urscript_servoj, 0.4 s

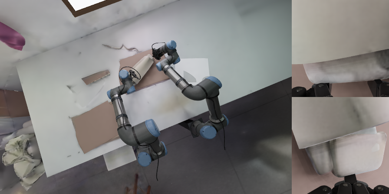R joints -78 -147 -58 -45 112 -94, 879 -150 44, 23 42 -87, 90 24 36, 0. L joints -88 -129 -81 -60 91 69, 706 192 47, -1 1 -100, -93 -38 0, 48. Camera 409 122 1238, 8 -3 -100, -37 -93 0
servoj([-1.3600, -2.5644, -1.0123, -0.7913, 1.9526, -1.6401]) # right
rq_move(254) # right
servoj([-1.5378, -2.2450, -1.4175, -1.0548, 1.5827, 1.1998]) # left
rq_move(114) # left

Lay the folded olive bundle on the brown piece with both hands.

servoj([-1.3654, -2.5764, -1.0121, -0.7694, 1.9670, -1.6399]) # right
rq_move(255) # right
servoj([-1.5480, -2.2649, -1.4046, -1.0429, 1.5712, 1.1985]) # left
rq_move(115) # left
